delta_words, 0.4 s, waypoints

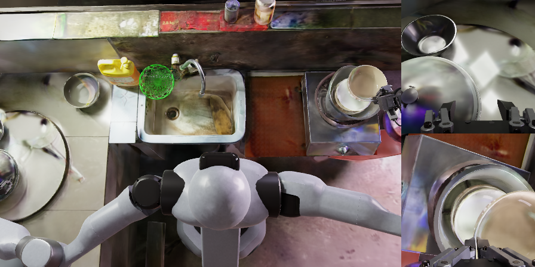R 558 1182 370, -6 96 27, -27 -28 92, 3. L -902 1304 104, -18 76 62, 97 3 25, 59. Camera 1487, -6 98 21, 100 6 0

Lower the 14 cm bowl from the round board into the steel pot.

R up 1 tipaway 0 close 3 L left 72 down 6 near 18 tipaway 4 ccw 34 tipleft 1 open 1
